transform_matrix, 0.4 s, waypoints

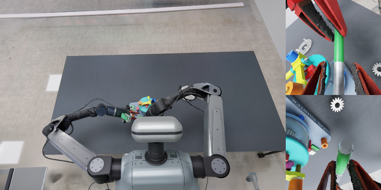R 285 43 222, 1 37 -93, -82 53 20, 13. L 307 94 209, -9 -90 -43, -79 33 -52, 31. Camera 23 44 1189, 40 1 -92, -3 -100 -2
right matrix: -0.568 -0.823 0.009 0.285 -0.762 0.531 0.372 0.043 -0.311 0.204 -0.928 0.222; gripper: 0.013
left matrix: -0.612 -0.785 -0.093 0.307 -0.293 0.334 -0.896 0.094 0.734 -0.521 -0.434 0.209; gripper: 0.031

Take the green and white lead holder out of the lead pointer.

right matrix: -0.569 -0.823 0.009 0.285 -0.762 0.531 0.372 0.043 -0.311 0.204 -0.928 0.222; gripper: 0.000
left matrix: -0.614 -0.785 -0.089 0.308 -0.297 0.333 -0.895 0.086 0.732 -0.523 -0.437 0.203; gripper: 0.030
